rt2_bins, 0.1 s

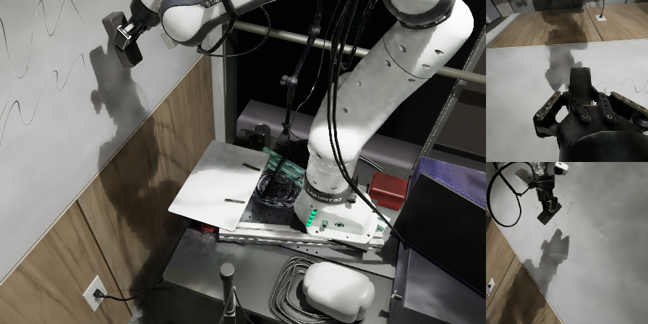R 548 -30 429, 63 -1 -78, 6 100 3, 49. Camera -34 672 947, 25 -63 -74, -93 -37 0

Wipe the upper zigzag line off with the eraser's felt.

0 140 127 140 127 114 130 229
